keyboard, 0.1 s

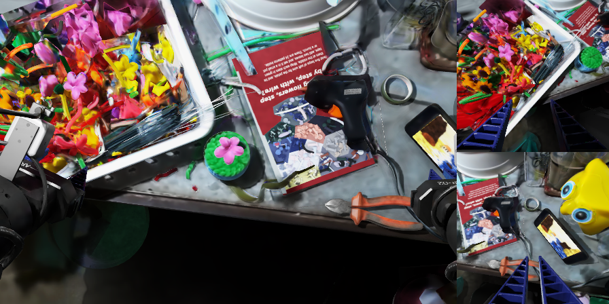R 294 896 128, -4 82 57, 100 0 6, 17. L -223 869 140, 26 81 53, 90 -1 -43, 58. Camera 1062, 0 98 17, 100 0 0

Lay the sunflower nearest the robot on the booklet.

L> a21 f4 w11 k2 e1 j1 x1
